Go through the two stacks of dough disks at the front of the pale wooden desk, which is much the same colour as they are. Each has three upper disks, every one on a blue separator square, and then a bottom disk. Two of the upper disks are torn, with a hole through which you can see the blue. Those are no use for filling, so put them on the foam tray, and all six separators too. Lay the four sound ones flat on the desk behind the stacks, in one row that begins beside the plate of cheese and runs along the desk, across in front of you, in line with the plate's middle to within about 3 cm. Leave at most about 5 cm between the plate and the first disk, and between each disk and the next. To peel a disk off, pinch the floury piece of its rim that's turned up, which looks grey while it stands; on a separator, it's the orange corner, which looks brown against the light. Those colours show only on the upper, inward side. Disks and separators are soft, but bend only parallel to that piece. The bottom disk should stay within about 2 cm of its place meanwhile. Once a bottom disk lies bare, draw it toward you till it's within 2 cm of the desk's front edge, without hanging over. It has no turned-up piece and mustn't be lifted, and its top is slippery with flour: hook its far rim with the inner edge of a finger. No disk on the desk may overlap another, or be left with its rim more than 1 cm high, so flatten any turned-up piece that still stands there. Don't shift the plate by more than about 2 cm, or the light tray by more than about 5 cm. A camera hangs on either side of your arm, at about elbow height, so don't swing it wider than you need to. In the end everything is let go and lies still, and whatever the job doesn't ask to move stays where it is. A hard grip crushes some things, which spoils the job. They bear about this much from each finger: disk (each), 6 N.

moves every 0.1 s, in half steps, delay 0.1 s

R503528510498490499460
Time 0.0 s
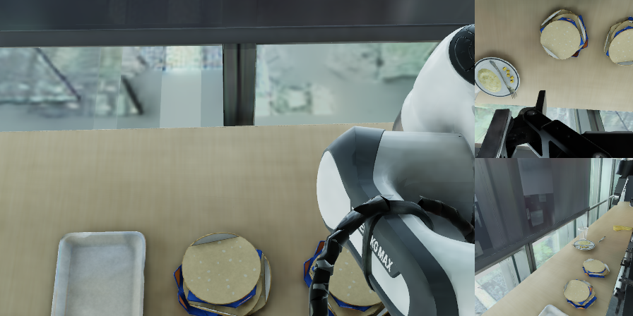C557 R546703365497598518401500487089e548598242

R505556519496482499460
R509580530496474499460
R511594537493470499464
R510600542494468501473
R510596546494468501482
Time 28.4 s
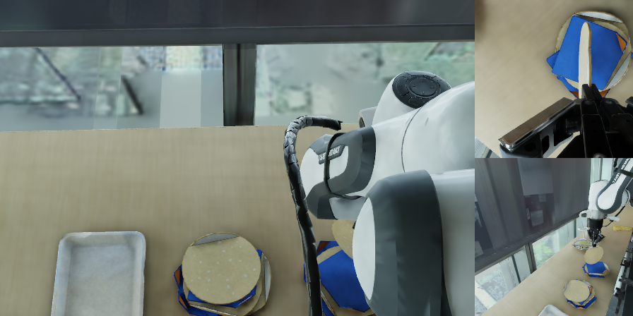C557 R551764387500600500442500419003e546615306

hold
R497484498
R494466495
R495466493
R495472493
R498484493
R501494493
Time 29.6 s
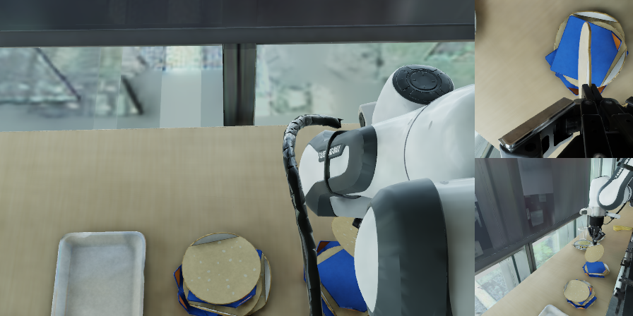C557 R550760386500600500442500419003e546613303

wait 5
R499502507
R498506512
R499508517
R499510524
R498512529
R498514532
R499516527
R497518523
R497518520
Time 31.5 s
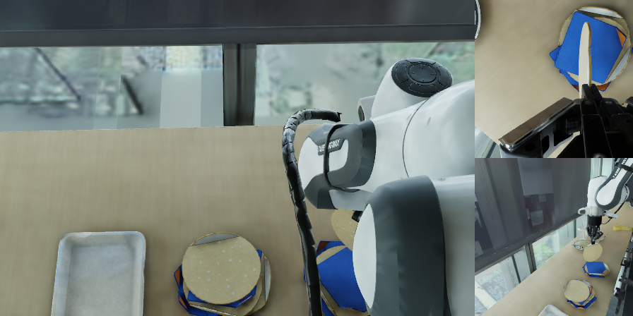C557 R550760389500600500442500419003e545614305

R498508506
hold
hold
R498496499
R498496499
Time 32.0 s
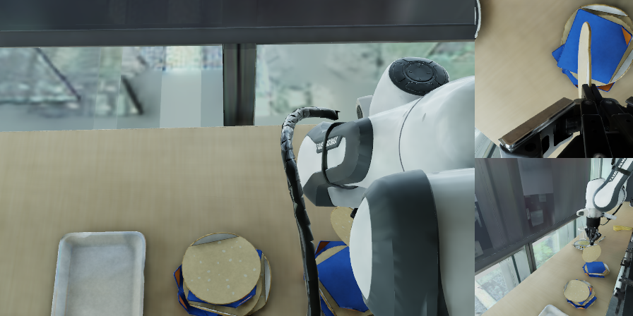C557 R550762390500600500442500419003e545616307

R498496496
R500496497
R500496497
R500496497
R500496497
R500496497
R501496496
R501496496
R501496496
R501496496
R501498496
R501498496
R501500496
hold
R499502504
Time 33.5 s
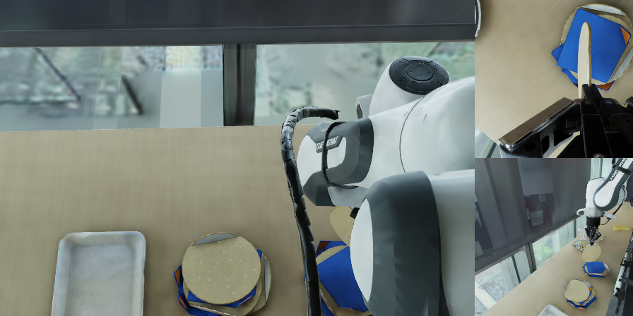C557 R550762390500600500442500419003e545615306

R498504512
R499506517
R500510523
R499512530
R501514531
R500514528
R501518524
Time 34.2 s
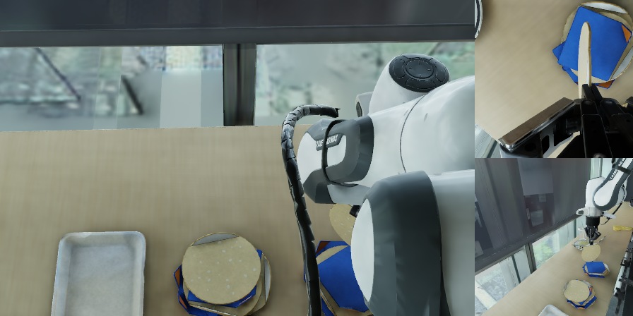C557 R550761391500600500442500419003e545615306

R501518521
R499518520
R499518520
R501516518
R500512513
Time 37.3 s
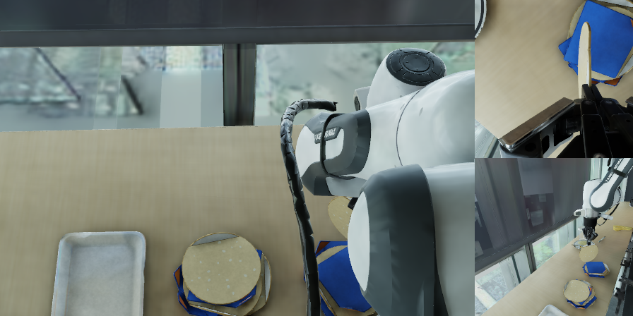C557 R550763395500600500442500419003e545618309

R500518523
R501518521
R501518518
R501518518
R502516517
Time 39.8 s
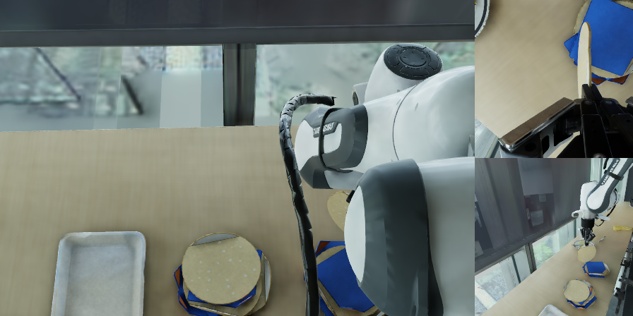C557 R550765398500600500442500419003e545620312

hold
R500504510
R499506514
R498508522
R499510527
R499512533
R499516533
R500518528
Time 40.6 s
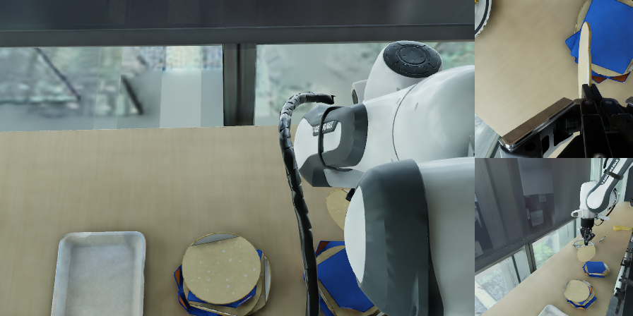C557 R549764399500600500442500419003e545620312

R500520523
R499520520
R501518518
R500516516
R501512511
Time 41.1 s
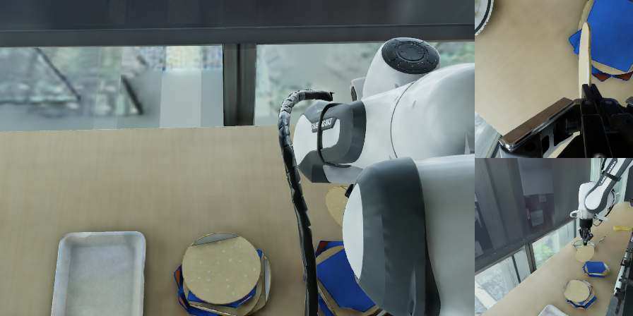C557 R549765401500600500442500419003e545622313

R502506507
hold
hold
R500494497
R498496496
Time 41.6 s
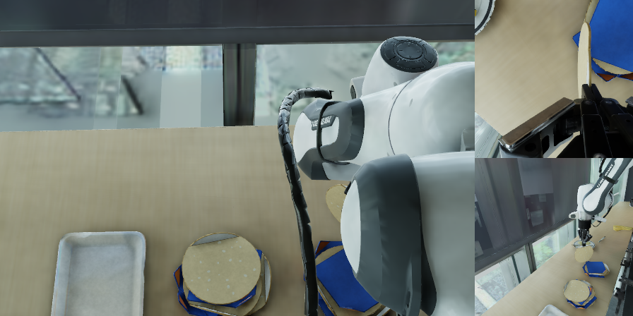C557 R549767402500600500442500419003e545624315

R498496496
R498496496
R498496496
R501496496
R501496496
R501496496
R501496496
R501496496
R501496496
R501496496
R501498496
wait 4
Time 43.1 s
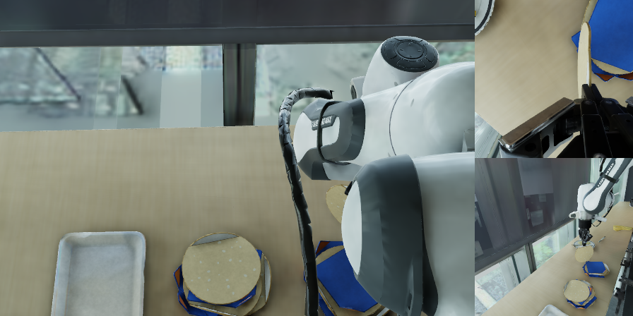C557 R549766402500600500442500419003e545623314

hold
R498502509
R499506514
R498508519
R499510524
R496512530
R498514532
R498516529
R499518524
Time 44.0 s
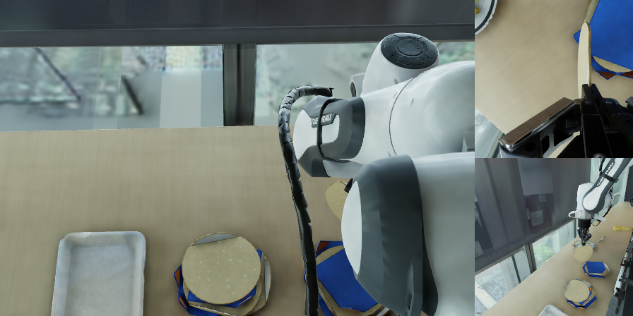C557 R549766403500600500442500419003e545623315

R498520522
R498518519
R498518519
R499516517
R498512512
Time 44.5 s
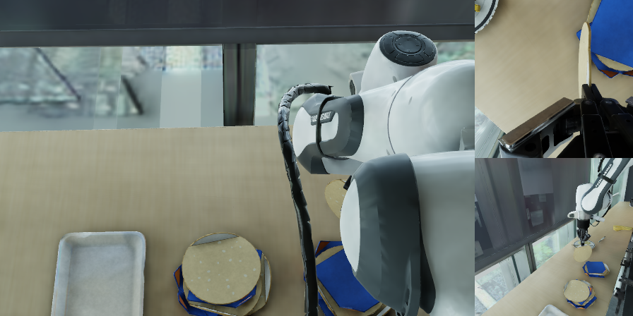C557 R549767405500600500442500419003e545624316

R499506507
hold
hold
R500496497
R501496496
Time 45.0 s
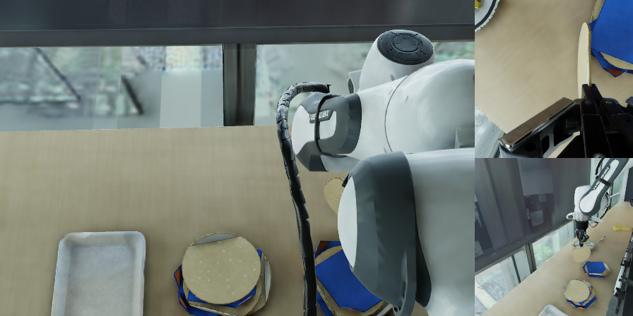C557 R549768406500600500442500419003e545626317

R501496496
R501496496
R501496496
R501496496
R501496496
R501496496
R501496496
R499496494
R499496494
R499498494
R499498494
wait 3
R502504507
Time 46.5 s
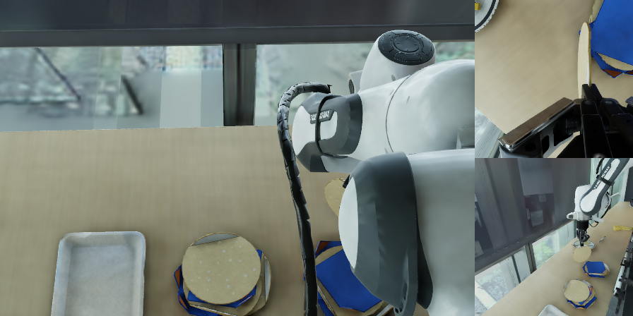C557 R549768406500600500442500419003e545626317

R506508512
R509512515
R512516520
R511518524
R512522527
R509522527
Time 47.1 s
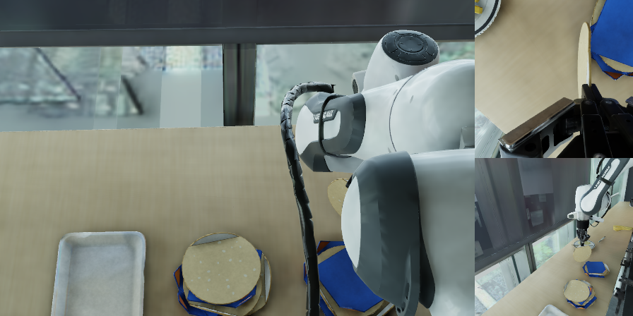C557 R551768406500600500441500419003e546626317

R504522527
R503520522
R501520521
R501518521
R501518521
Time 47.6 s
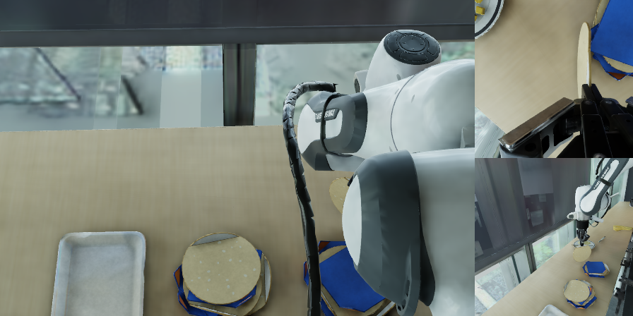C557 R551768407500600500441500419003e546627318

R501516518
R503512512
R502508507
hold
hold
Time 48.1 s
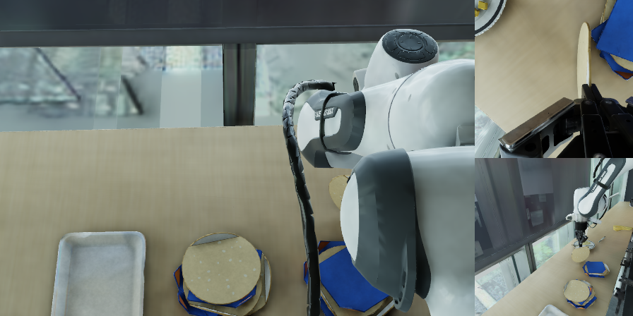C557 R552771409500600500441500419003e546629320

R498494499
R498494496
R498496496
R498496496
R498496496
R499496494
R499496494
R501496496
R499496494
R499496494
R499496494
R499496494
R500498497
hold
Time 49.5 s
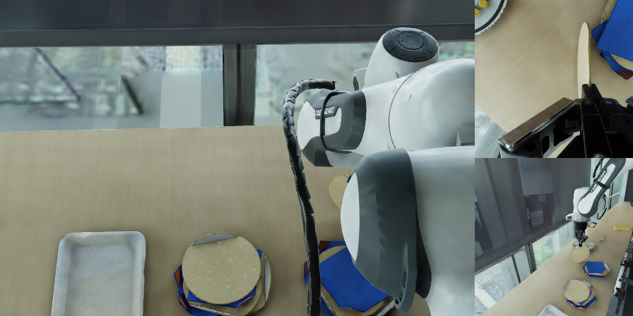C557 R551771409500600500442500419003e546629320

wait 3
R503504505
R505508509
R510512513
R512514517
R513518523
R512522527
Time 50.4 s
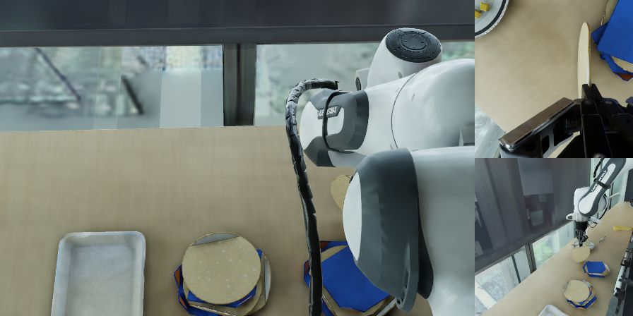C557 R553771409500600500442500419003e547629320

R507522526
R504522524
R503520522
R501518521
R501516521
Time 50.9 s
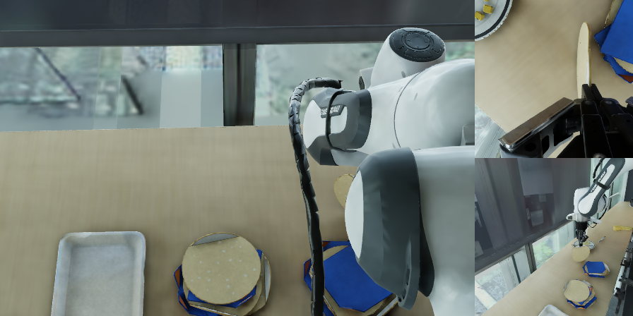C557 R554771410500600500442500419003e547630320

R501516518
R502516517
R500514513
R499508507
R499502504
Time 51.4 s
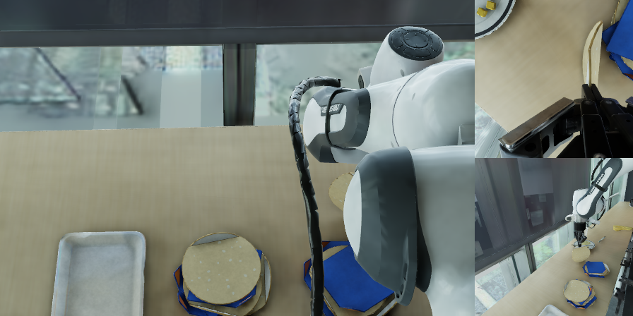C557 R554773412500600500442500419003e547632322

hold
R498496499
R498496496
R499496494
R499496494
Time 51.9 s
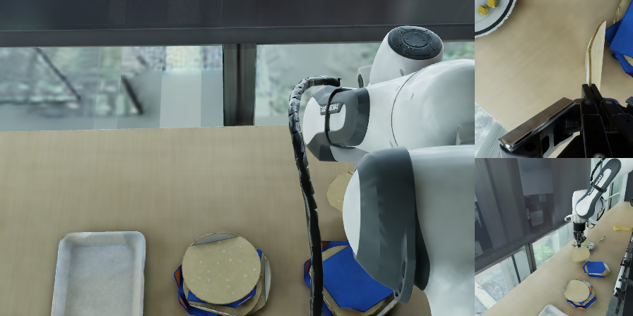C557 R554774413500600500442500419003e547633322

R499496494
R499496494
R499496494
R499496494
R501496496
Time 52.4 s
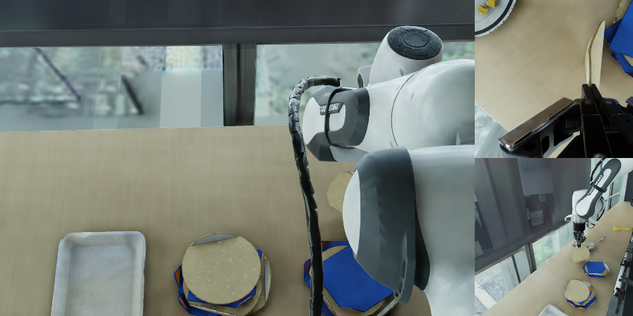C557 R554774413500600500442500419003e547633322

R501496496
R501496496
R499496494
R498496496
R500498497
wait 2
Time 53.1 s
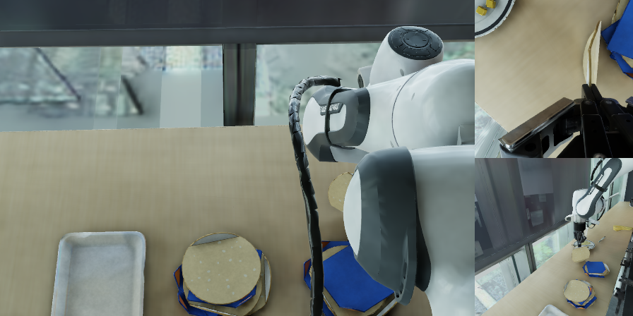C557 R554773412500600500442500419003e547633322

hold
R505506507
R507508511
R509512515
R511516519
R511518524
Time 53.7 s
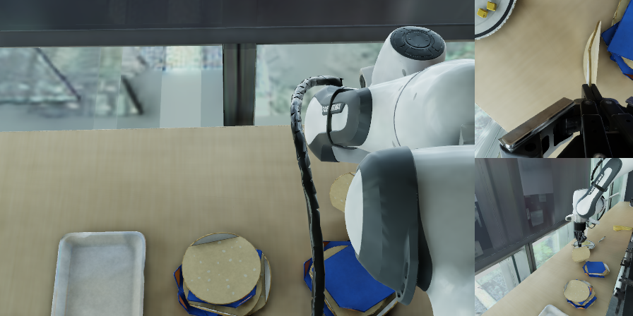C557 R554773412500600500442499419003e548633322

R512522527
R507522526
R504522524
R501520521
R501518521
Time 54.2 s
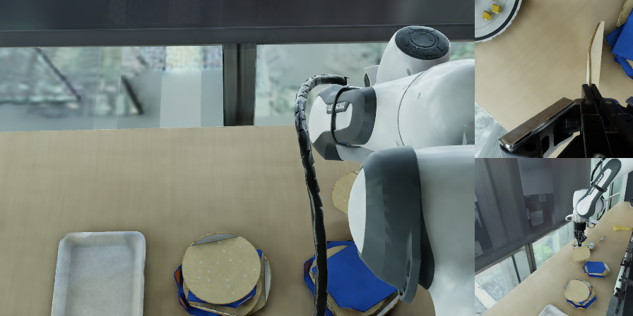C557 R556774413500600500442500419003e548633323

R501516518
R502512514
R501506508
hold
hold
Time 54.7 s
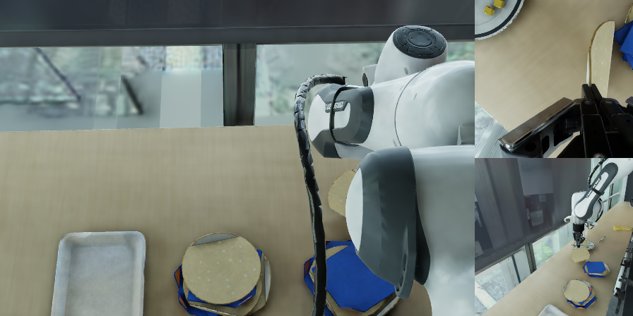C557 R556776415500600500442500419003e548636324

R500496497
R500496497
R501496496
R501496496
R501496496
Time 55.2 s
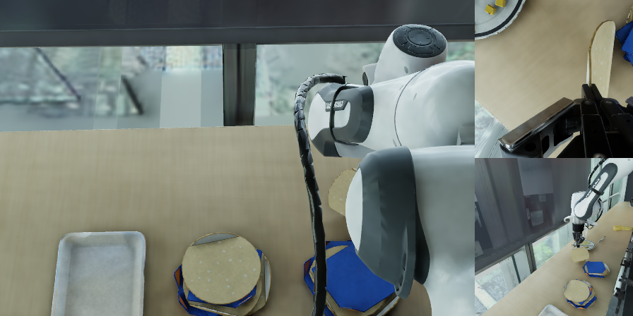C557 R556776416500600500442500419003e548637325

R501496496
R499496494
R498496496
R498496496
R498496496
R501496496
R501496496
R501498496
R501498496
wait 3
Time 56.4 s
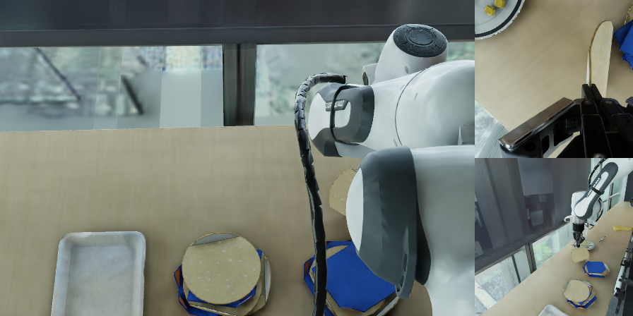C557 R556776415500600500442500419003e548636324

hold
R503506505
R507508511
R509512515
R511516519
R511518522
R512522527
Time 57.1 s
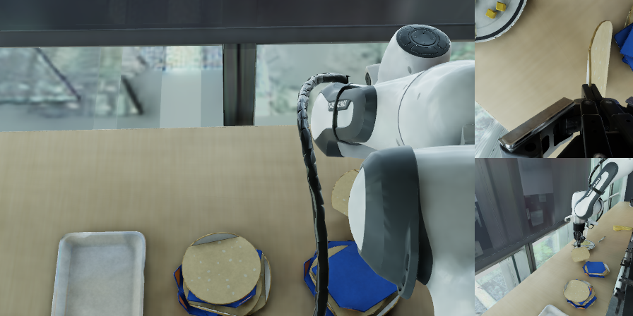C557 R557776415500600500442499419003e549636324

R509522527
R504522527
R503520522
R501520521
R499516520
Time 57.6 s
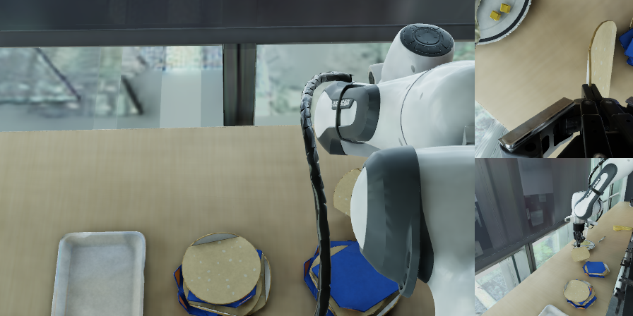C557 R558777416500600499442499419003e549638325

R500510516
R500504510
R501500506
hold
R500496497
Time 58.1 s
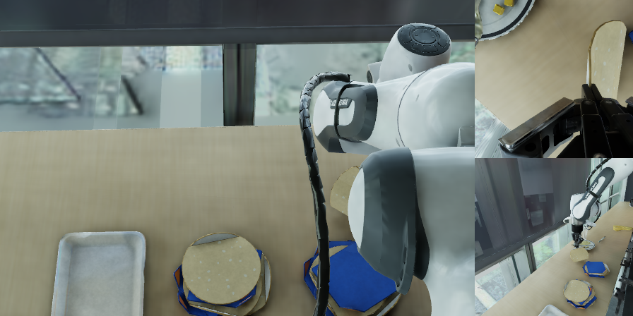C557 R558779419500600500442500419003e550641327

R501496496
R499496494
R499496494
R499496494
R499496494
R499496494
R499496494
R499496494
R499496494
R501496496
R501496496
R501496496
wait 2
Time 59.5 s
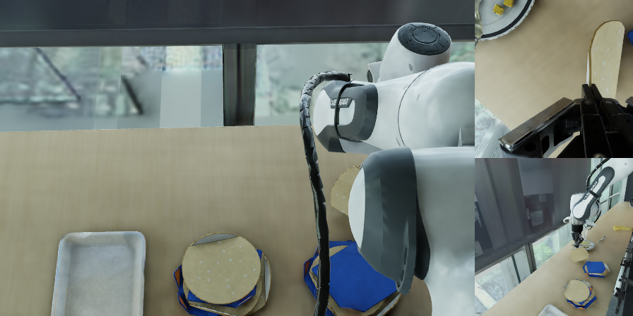C557 R558779419500600500442499419003e550640327

hold
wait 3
R505506507
R508510512
R510512516
R511516519
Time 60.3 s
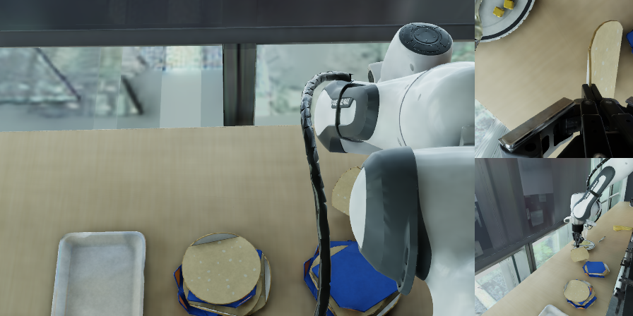C557 R559778418500600500442499419003e550640326

R511520524
R510522529
R506524528
R504522524
R501520521
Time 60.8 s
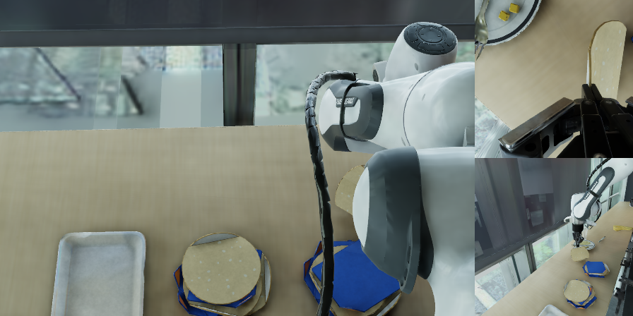C557 R561779419500600500441500419003e550641327

R499518520
R501516518
R501516518
R502514517
R502512514
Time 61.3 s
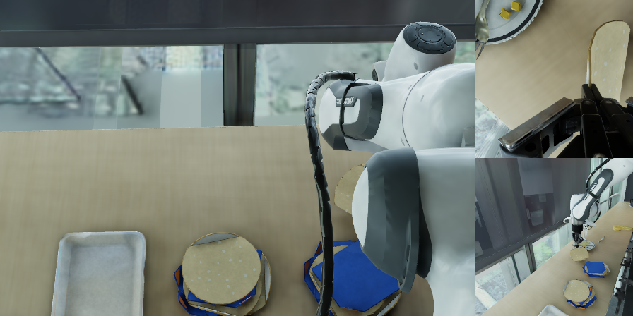C557 R561780420500600500442500419003e551642327

R501506508
R499502504
hold
R498496499
R500496497
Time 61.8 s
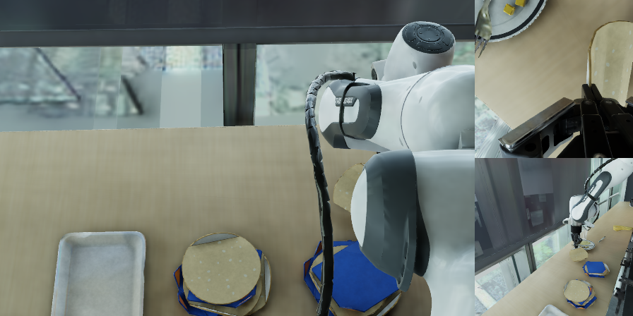C557 R561782422500600500442500419003e551645329

R498496496
R499496494
R499496494
R499496494
R499496494
R499496494
R499496494
R499496494
R499496494
R499496494
R500496497
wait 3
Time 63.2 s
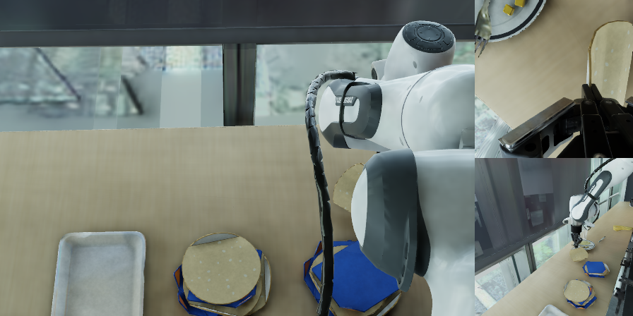C557 R561781422500600500442500419003e551644328

R503506505
R507510508
R510512513
R512516517
R514520521
R513522526
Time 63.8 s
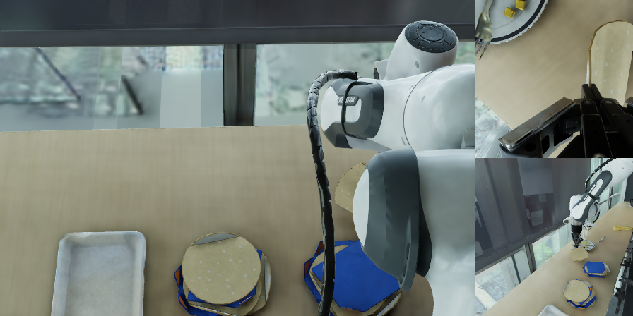C557 R562781421500600500442499419003e551644328

R510522526
R507522526
R504522524
R503520522
R503518522
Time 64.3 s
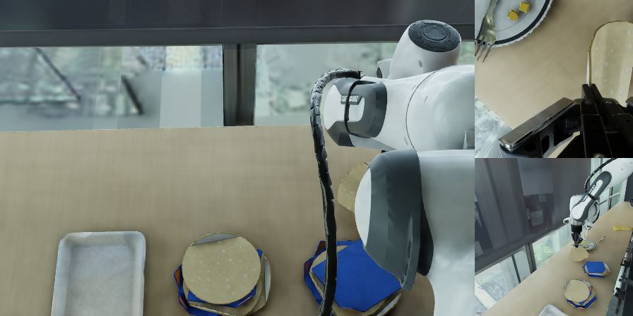C557 R563782422500600499441499419003e552645329

R502518520
R502516520
R502510517
R501504511
R501498508
